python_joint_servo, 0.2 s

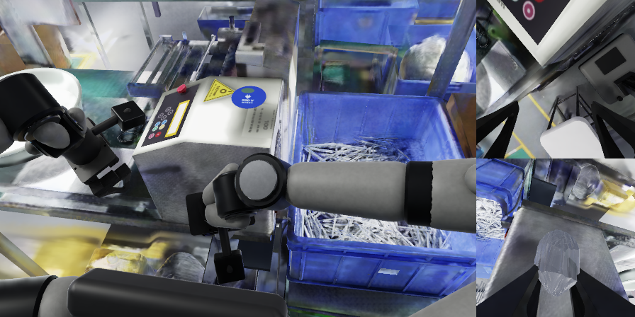R joints -106 54 -79 -145 -23 -18 -65, 244 44 189, 41 14 -90, -33 94 0, 28. L joints -89 98 -50 -142 76 82 -27, 273 253 256, 29 -2 -96, -64 -75 -18, 89. Camera -88 -96 745, 64 19 -75, 18 -98 -9
right.servo_j([-1.857, 0.934, -1.378, -2.525, -0.407, -0.317, -1.126])
right.gripper.move(0.028)
left.servo_j([-1.560, 1.718, -0.872, -2.487, 1.324, 1.437, -0.476])
left.gripper.move(0.089)

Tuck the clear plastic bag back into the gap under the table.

right.servo_j([-1.762, 0.828, -1.532, -2.488, -0.591, -0.261, -1.071])
right.gripper.move(0.000)
